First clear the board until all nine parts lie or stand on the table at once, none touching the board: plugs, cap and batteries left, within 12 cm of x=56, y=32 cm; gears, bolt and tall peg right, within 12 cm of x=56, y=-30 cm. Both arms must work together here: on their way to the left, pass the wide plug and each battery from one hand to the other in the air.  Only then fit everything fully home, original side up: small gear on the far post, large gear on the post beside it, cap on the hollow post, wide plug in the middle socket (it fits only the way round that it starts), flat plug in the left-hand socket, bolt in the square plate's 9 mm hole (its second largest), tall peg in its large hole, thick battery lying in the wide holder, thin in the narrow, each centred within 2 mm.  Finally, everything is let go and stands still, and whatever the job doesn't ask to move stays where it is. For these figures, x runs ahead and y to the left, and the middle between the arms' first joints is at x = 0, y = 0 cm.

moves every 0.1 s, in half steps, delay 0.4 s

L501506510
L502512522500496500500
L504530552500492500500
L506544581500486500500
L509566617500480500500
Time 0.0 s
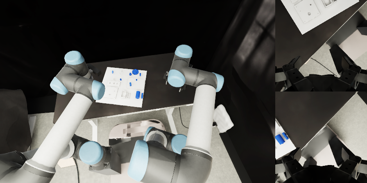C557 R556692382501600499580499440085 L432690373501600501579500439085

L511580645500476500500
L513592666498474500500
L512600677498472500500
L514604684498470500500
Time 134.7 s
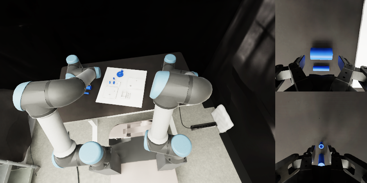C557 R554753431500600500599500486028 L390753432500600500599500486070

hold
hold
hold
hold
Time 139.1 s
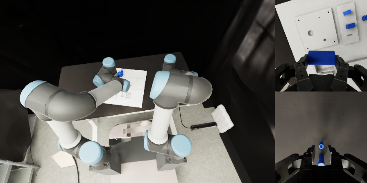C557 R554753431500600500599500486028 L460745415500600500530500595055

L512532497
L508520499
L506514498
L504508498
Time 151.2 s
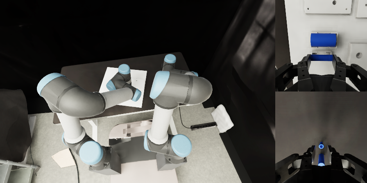C557 R554753431500600500599500486028 L479755410500600500514500599045

L504502500
L504500500
L504500500
L504500500
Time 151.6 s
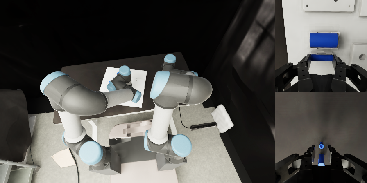C557 R554753431500600500599500486028 L479758410500600500514500599045

L504500500
hold
hold
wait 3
R500514498 L500504500
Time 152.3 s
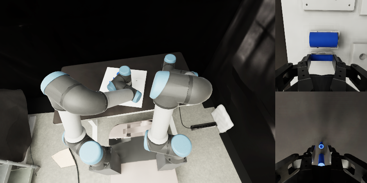C557 R554753431500600500599500486028 L480758410500600500514500599045

R498528498500498500500 L500508498
R498538498 L500510498
R498546498 L500512498
R498540498 L498512496
R498534498 L498510494
R500524500 L498512496
R500516500 L498514496
R500510500 L498514498
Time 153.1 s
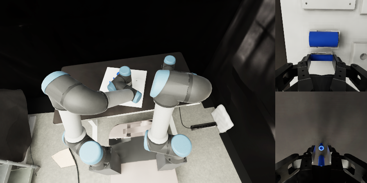C557 R554757431500600500599500486028 L480759410500600500514500599045

R500506498 L498514498
R500504498498500500472 L498510500
R500502498498500500472 L498508500
R500500498498500500472 L498504500
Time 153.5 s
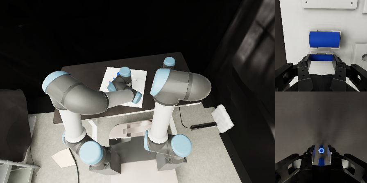C557 R554760431500600500599500486028 L480760409500600500514500599045

hold
R500498502500500500483
R500498502500500500488
R500498502500500500488
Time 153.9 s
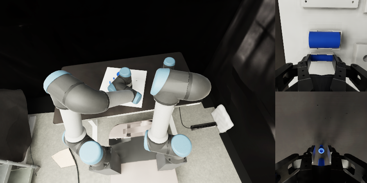C557 R554760431500600500599500487022 L480761409500600500514500599045

R500498502500500500488
hold
hold
hold
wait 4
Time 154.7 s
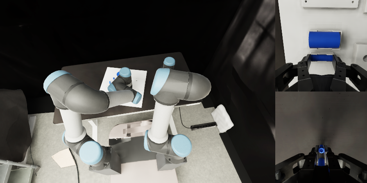C557 R554760431500600499599500487012 L480761409500600500514500599045

hold
hold
L498502498500500500514
L498502498500500500513
L498502498500500500513
L498502498500500502513
L498502498500500502513
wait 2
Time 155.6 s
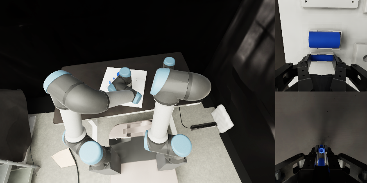C557 R554760431500600499599500487012 L480761409500600500514500599045

hold
hold
R500488500 L498488500
R500476500 L500476500
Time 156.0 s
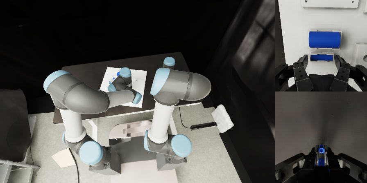C557 R554760431500600499599500487012 L480761409500600500514500599058

R496444500500498500490 L490442503500504500500
R492414499 L481412509500508498500
R458400497500482500490 L444392522500524498500
R424398494498468500490 L409382533500540498500
R379416489496448502490 L372386544502556498506
R343436486494432502490 L346392552502568498506
R317456482494420502490 L327398557502576498509
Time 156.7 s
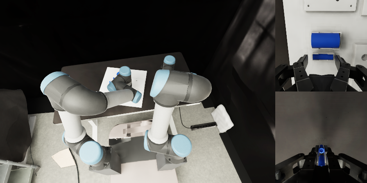C557 R553754431500600499599500487012 L478755409499600499516501599058

R299470480492414501490 L317402558502580498509
R291476478492410501490 L311404560502582498509
R287482477492410501490 L309406559502584498506
R285486477490408503490 L309406559502584498508
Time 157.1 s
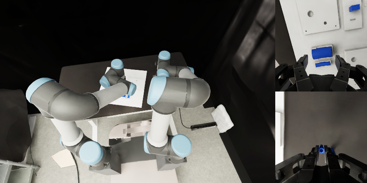C557 R538745430500600497600500510012 L463743414499600499539501592061

R283488477490408503490 L307406559502584498506
R283488477490408503490 L307406559502584498508
R283488475490408503490 L307408559502584498506
R283488475490408503490 L305410559500584498508
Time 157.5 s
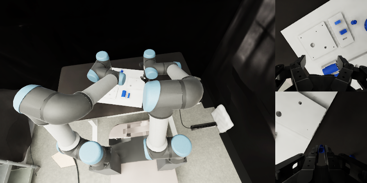C557 R513742427501600494589502545012 L440732421499600499568501573069

R283488475490408501490 L305410559500584498506
R285494475492408501490 L305412559500582500508
R287500476492410501490 L307414559502582500506
R317526480492422501490 L321434554502576500507
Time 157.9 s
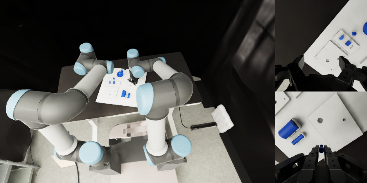C557 R487741425503599490566506575012 L417722428500600499590500544075

R345552482494434502490 L334452549502570500505
R395574488494454502490 L371490538502554500500
R435590491496470502490 L406522527502540500500
R464582495498484500490 L440536517500524500500
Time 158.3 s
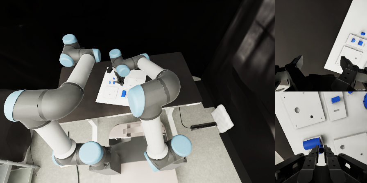C557 R462740422506599489533509594012 L395712436500600499599500511081

R482570499498492500490 L465542511500514500500
R490550499 L479532506500506500500
R496536498 L488524505
R498522498 L492516501
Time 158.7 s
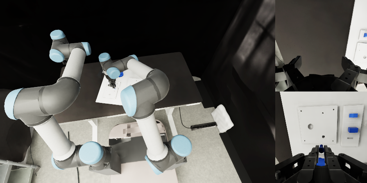C557 R450749421508599488515511598012 L380711440500600499599500489084

R500514498 L494508502
R500508498 L494504500
R500506498 L494502500
R500504498 L494500500
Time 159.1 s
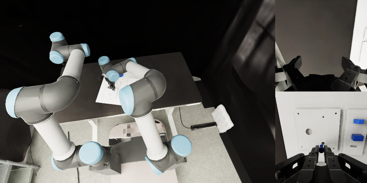C557 R448754421508599488514511598012 L379715440500600499599500486084

R500504498 L496500500
hold
hold
hold
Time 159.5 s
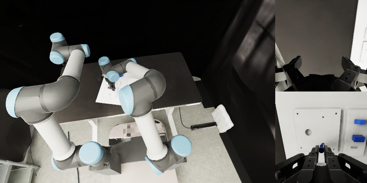C557 R448755421508599487514511598012 L378716440500600499599500486084

hold
hold
R500500502
R500502504
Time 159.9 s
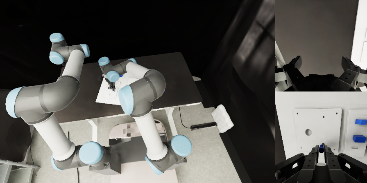C557 R448756421508599487514512598012 L378716440500600499599500487084

R500504504
R500506504
R500504504
R500504504
R500502504
R500502504
R500502504
R500500504
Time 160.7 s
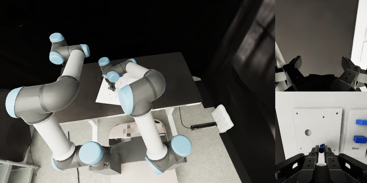C557 R448757421508599487514512598012 L378716440500600499599500487084

R500502504
R500502504
R500502504
R500502504
R500502504502500502490
R500502504504500502490
R500502502508500505490
R502502498512500507490
R502502496513500509490
R504502496517500511490
R502504496517500511490
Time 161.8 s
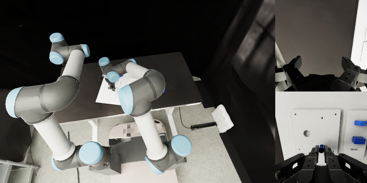C557 R448757422508599488514511598012 L378716440500600499599500487084

R502504494515502509490
R502502494512502507490
R502498496508500505490
R500496498
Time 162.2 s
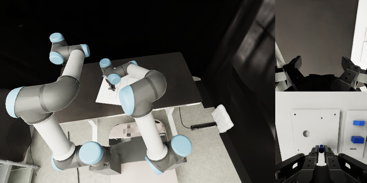C557 R448757421504600494513505599012 L378716440500600499599500487084

R500496498
R500494498
R500494498
R500494498
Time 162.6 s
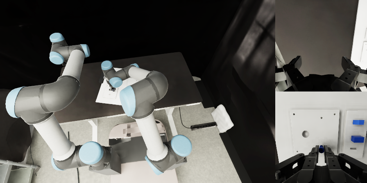C557 R449758421501600499513501599012 L378716440500600499599500487084

R500494498
hold
hold
hold
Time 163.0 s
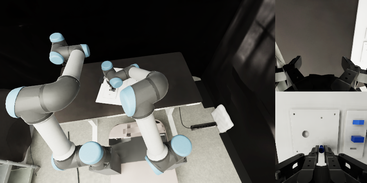C557 R449758421501600499513501599012 L378716440500600499599500487084

hold
hold
hold
R500504500
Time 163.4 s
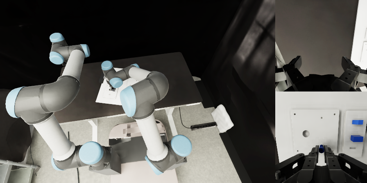C557 R449757421500600500513500599012 L378716440500600499599500487084

R500504498
R500506498
R500506498
R500506498
R500506498
R500506498
R500506498
R500506498
R500506498
R500506498
R500506498
R500506498
R500506498
R500506498
R500506498
R500506498
R500502500
R500496500496500498490
R500494500490500493490
R500490502483500489490
R500490502481500488490
R500492506481502488490
R500494506485502491490
R500498506488502493490
R500500506492502495490
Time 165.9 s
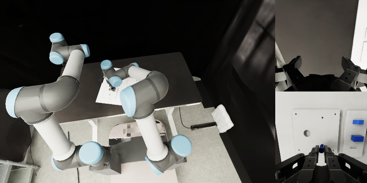C557 R449756420503600495513505599012 L378716440500600499599500487084

R500502506
R500502506
R500504506
R500504506
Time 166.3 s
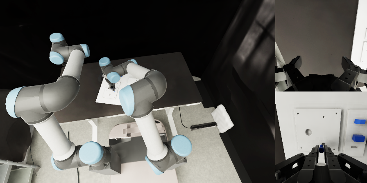C557 R449755420507599489514510599012 L378716440500600499599500487084

R500504504
hold
hold
hold
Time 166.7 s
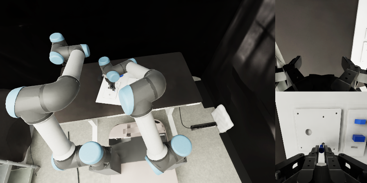C557 R448755421508599487514511598012 L378716440500600499599500487084

hold
hold
hold
hold
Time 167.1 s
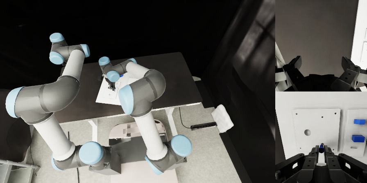C557 R448756421508599487514511598012 L378716440500600499599500487084

R502502498
R502504498
R502504498
R502506498
R500506498
R500506500
R500504500
R500504500
R500504500
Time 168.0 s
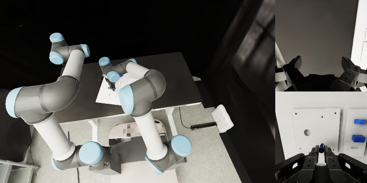C557 R449756421508599488514511598012 L378716440500600499599500487084

R500504502
R500504502
R500504502
R498502504
R498502504
R498502502502498502490
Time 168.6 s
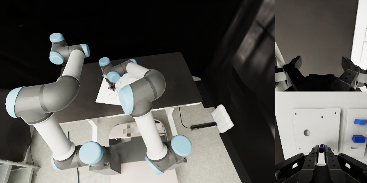C557 R449757421508599488514511598012 L378716440500600499599500487084

hold
R500502500506498504490
R502500498510500507490
R502498496513500509490
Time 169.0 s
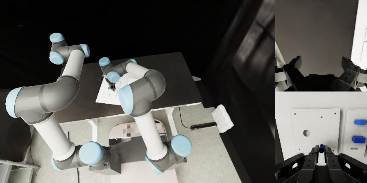C557 R448757421508599488514511598012 L378716440500600499599500487084

R502496496517500511490
R502494496517500511490
R502494496517500511490
R502494496513500507490
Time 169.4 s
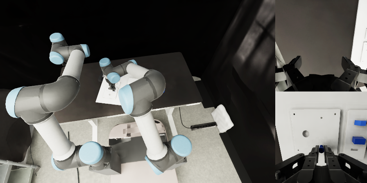C557 R448758421506599490513509599012 L378716440500600499599500487084

R502494498510500505490
R502492498506500502490
R500492500
R500492500
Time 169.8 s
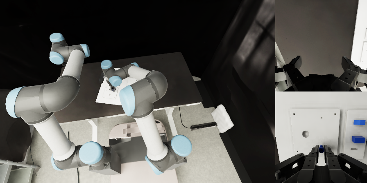C557 R449758421501600497513503599012 L378716440500600499599500487084

R500492500
R500494500
hold
hold
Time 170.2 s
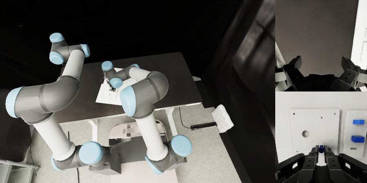C557 R449758421500600499513501599012 L378716440500600499599500487084

hold
hold
hold
R500502500
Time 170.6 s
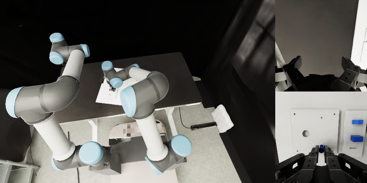C557 R449757421500600500513500599012 L378716440500600499599500487084

R500504498
R500506498
R500506498
R500506498
R500506498
R500506498
R500506498
R500506498
R500504498
R500504498
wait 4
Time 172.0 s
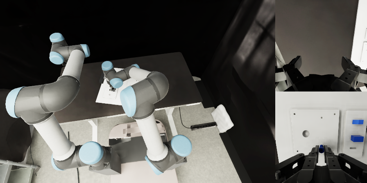C557 R449758421500600500513500599012 L378716440500600499599500487084

R502504500
R500506500
R500508498
R500508498
R500506498
R500504498
R500504498500500500514
R500502498500500500513
R500500498500500500513
R500500498500500500513
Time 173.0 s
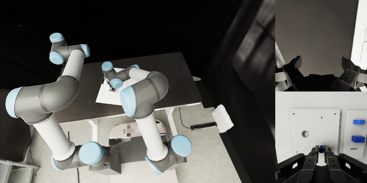C557 R449759421500600500513500599012 L378716440500600499599500487084

R500500500498500500510
hold
hold
R500496502
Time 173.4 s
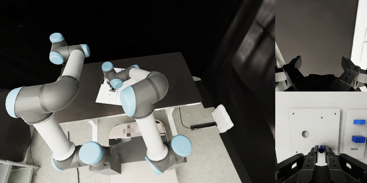C557 R449759421500600500513500599025 L378716440500600499599500487084

R500496504
R500496504
R500496504
R500496504
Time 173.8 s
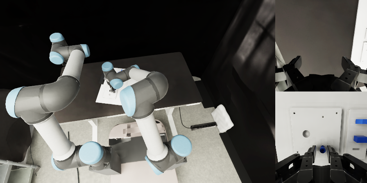C557 R449760420501600499513501599025 L378716440500600499599500487084

R500498502
hold
hold
hold
R500488500
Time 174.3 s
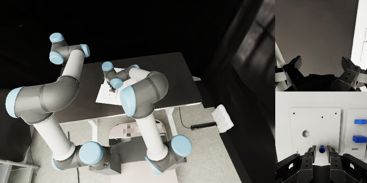C557 R449759421500600499513501599025 L378716440500600499599500487084

R500476500
R506448498502504500500
R514422499502506500500
R554414500502524500500
R592414501502540500500
R638432501500560500500
R671450499500574500500
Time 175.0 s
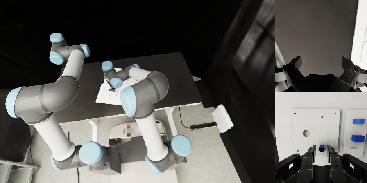C557 R449756421500600499514501599025 L378716440500600499599500487084

R693464497500584500500
R705474496500588500500
R711480496500592500500
R713482496500592500500
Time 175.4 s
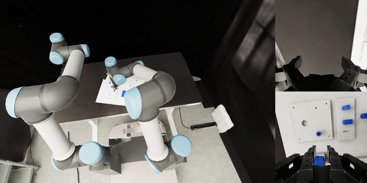C557 R461746421500600500531500595025 L378716440500600499599500487084

R713484496500594500500
R713484496500594500500
R713484494500594500500
R713484494500594500500
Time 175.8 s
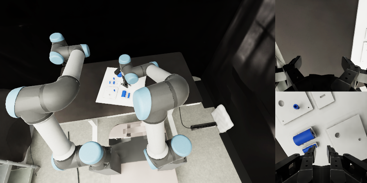C557 R486743421500600500564500577025 L378716440500600499599500487084

R713484494500594500500
R713484496500592500500
R707494496500590500500
R699504495500586500500
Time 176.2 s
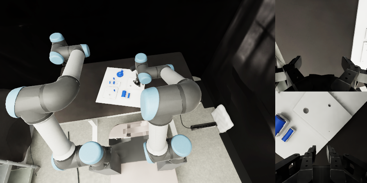C557 R512741422500600500588500547025 L378716440500600499599500487084

R661528494500570500500
R625546494500554500500
R581552494500536500500
R546552496500522500500
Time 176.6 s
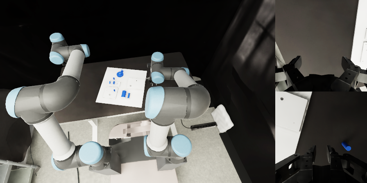C557 R534739422500600500599500515025 L378716440500600499599500487084

R524542496500512500500
R510532497
R504522496
R500516496
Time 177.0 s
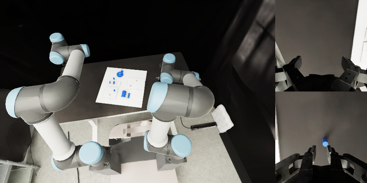C557 R552744422500600500599500489025 L378716440500600499599500487084

R500510496
R498508496
R498506496
R498506496
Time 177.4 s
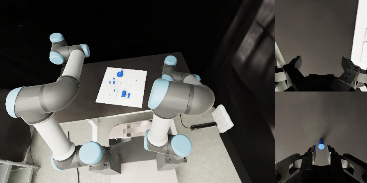C557 R553747422500600501599500487025 L378716440500600499599500487084

R500506498
R500504498
hold
hold
hold
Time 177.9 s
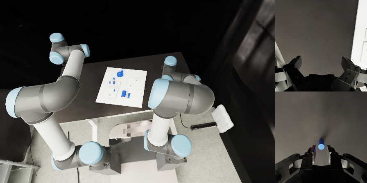C557 R553748421500600501599500487025 L378716440500600499599500487084

hold
R500508500
R500518500
R500536500
R500552500
R500562500
R500566500
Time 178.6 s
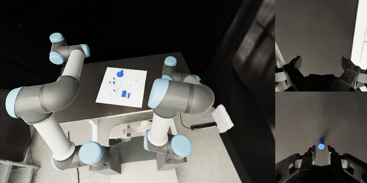C557 R553749421500600500599500486025 L378716440500600499599500487084

R500558500
R500548500
R500534500
R500524500
